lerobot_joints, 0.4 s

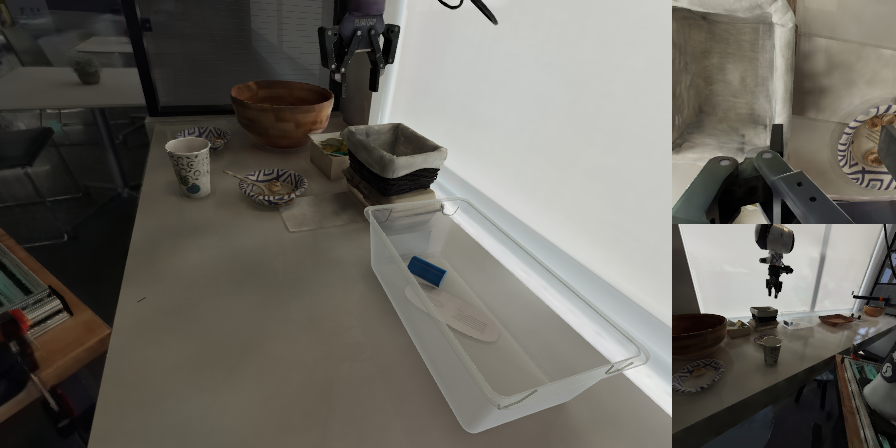R joints -3 28 -38 -96 20 122 -109, 559 -394 262, 6 -4 -100, -88 48 -7, 64. Camera 21 -691 396, 71 42 -57, 55 -83 8
{"j1.pos": -2.8, "j2.pos": 28.2, "j3.pos": -38.3, "j4.pos": -95.7, "j5.pos": 20.2, "j6.pos": 122.3, "j7.pos": -109.3, "grip.pos": 72}

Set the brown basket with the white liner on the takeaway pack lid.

{"done": true}
